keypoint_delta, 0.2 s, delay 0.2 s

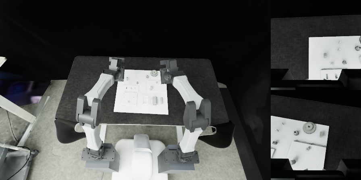R 200 841 579, -7 78 62, 99 -1 13, 33. L -117 838 601, 7 75 66, 100 -1 -9, 35. Camera 969, 0 85 52, 100 1 0

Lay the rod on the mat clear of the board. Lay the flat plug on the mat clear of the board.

R477539538491512478499512486 L527541537493512486502512484
